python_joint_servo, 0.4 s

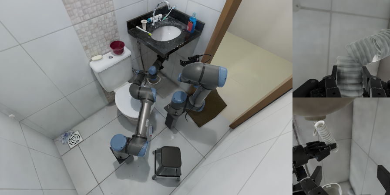R joints -146 -81 -153 32 129 -15, 252 -613 680, 93 -25 -29, -25 -97 0, 87. L joints -139 -170 -33 24 69 -187, 499 -619 597, 34 -94 3, 94 34 -10, 40. Camera -337 315 1570, 44 -34 -83, -62 -78 -1
right.servo_j([-2.540, -1.417, -2.662, 0.563, 2.250, -0.258])
right.gripper.move(0.087)
left.servo_j([-2.429, -2.963, -0.572, 0.425, 1.201, -3.262])
left.gripper.move(0.040)

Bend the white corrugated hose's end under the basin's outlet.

left.servo_j([-2.430, -2.977, -0.570, 0.452, 1.214, -3.270])
left.gripper.move(0.000)
